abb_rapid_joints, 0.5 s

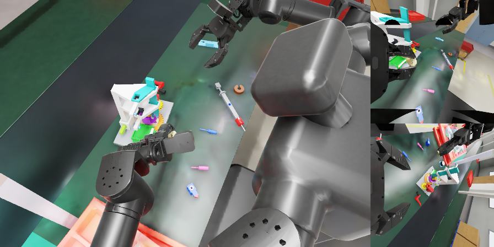R joints 33 -60 -38 -129 -37 45 54, 400 -316 190, 40 58 -71, 83 -56 0, 107. L joints -68 60 -85 -132 -4 12 -43, 330 -10 158, 15 -67 -73, -54 56 -63, 34. Camera 101 321 886, 25 -46 -85, -88 -47 0
T_ROB_R: MoveAbsJ [33.4,-60.1,-38.3,-129.2,-36.9,45.0,53.8], vmax, fine, tool0;
T_ROB_R: g_MoveTo 107.4;
T_ROB_L: MoveAbsJ [-67.7,60.0,-85.1,-132.3,-4.1,11.6,-43.3], vmax, fine, tool0;
T_ROB_L: g_MoveTo 33.7;

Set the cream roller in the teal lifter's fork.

T_ROB_R: g_MoveTo 107.6;
T_ROB_L: MoveAbsJ [-63.5,64.9,-80.1,-126.2,-1.4,-0.7,-36.5], vmax, fine, tool0;
T_ROB_L: g_MoveTo 0.0;
